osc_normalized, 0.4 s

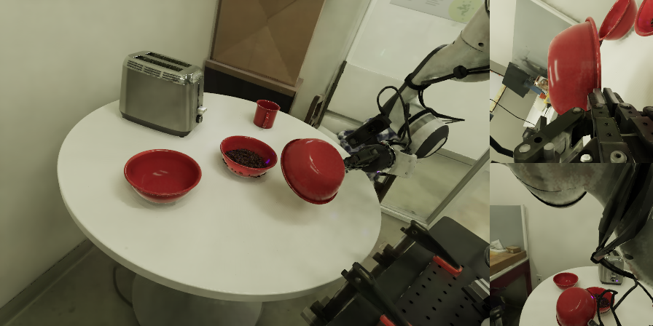R 413 -153 118, 17 99 -4, 47 -12 -88, 6. Camera 170 419 433, 58 -60 -55, -59 -78 23

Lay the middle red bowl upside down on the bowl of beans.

[0.298, 0.058, 0.015, 0.040, 0.247, -0.155, 1.00]
